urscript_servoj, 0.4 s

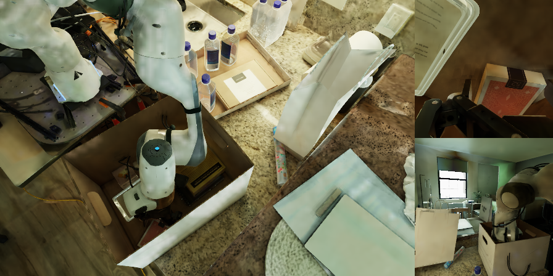R joints 35 56 -35 -121 60 172 19, 554 -150 15, 16 -33 -93, 89 46 -1, 85. Camera 756 -140 883, -31 33 -89, 74 68 -1
servoj([0.6150, 0.9788, -0.6114, -2.1033, 1.0409, 2.9973, 0.3397])
rq_move(8)

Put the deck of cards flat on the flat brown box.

servoj([0.6145, 0.9792, -0.6093, -2.1011, 1.0484, 2.9998, 0.3324])
rq_move(7)
